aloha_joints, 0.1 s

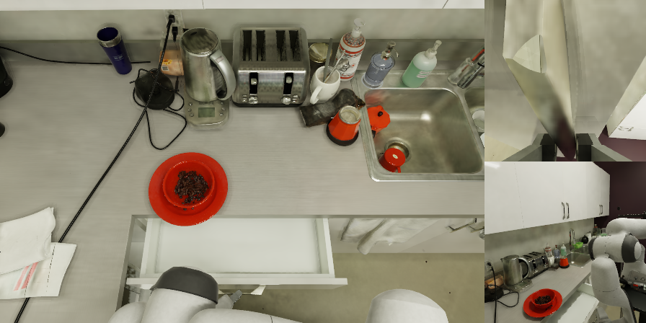R joints 78 84 6 -100 -53 94 141, 152 232 104, 66 -74 -12, 9 -8 99, 14. Camera 90 212 1141, 45 1 -89, 0 -100 -1
[1.366, 1.458, 0.103, -1.743, -0.928, 1.643, 2.457, 0.18]

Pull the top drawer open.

[1.388, 1.460, 0.136, -1.736, -0.884, 1.607, 2.483, 0.00]
